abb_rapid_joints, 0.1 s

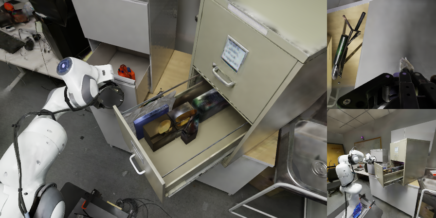R joints 21 -7 -4 -117 -25 136 44, 621 141 296, 53 -13 -84, 22 97 0, 0. Camera 114 -339 1104, 50 23 -83, 44 -90 1
MoveAbsJ [21.3,-6.7,-3.9,-117.2,-25.1,136.5,44.3], vmax, fine, tool0;
g_MoveTo 0.0;

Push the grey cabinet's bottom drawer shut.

MoveAbsJ [20.6,2.4,-4.3,-108.5,-28.8,140.7,46.5], vmax, fine, tool0;
